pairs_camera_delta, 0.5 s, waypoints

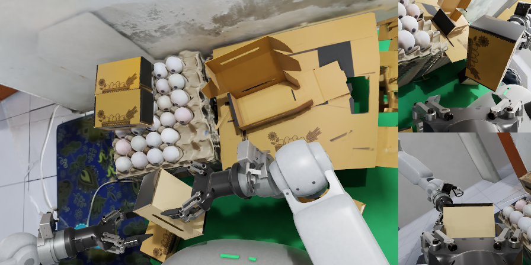R -73 135 705, -84 25 47, 15 -74 65, 87. L -123 219 799, 96 -20 19, 25 35 -90, 95. Camera 974, -39 -20 -90

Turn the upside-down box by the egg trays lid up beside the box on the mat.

R: position x=+41 y=-29 z=-60 rotation rx=-11.0 ry=-13.3 rz=+15.8 grip=-5 | L: position x=+32 y=-50 z=-103 rotation rx=+9.5 ry=+22.6 rz=-2.5 grip=+1
